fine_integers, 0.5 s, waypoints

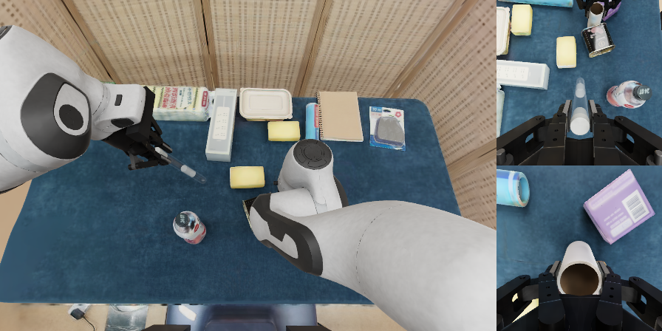R 436 -137 84, 0 0 -100, -100 -2 0, 43. L 481 166 303, 1 -38 -93, -100 -2 0, 20. Camera 222 -18 850, 39 -1 -92, 1 -100 2
43611,-13729,8369,-22466,21938,20,4306,48072,16559,30337,20318,-19858,3961,1984

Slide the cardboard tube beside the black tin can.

43211,-13767,9055,-22409,21937,-94,306,48067,16560,30330,20308,-19859,3954,12
